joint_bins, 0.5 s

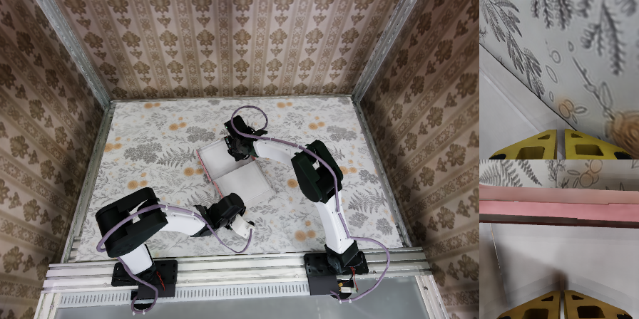R joints 37 126 92 -20 6 98, 450 16 51, 51 26 -82, -73 -37 -58, 0. L joints -62 97 33 15 -11 77, 201 -6 12, 46 -48 -75, -53 52 -66, 0. Camera -146 25 935, 52 -3 -86, -5 -100 1

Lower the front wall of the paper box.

127 135 133 122 126 128 0 128 128 128 128 128 128 0
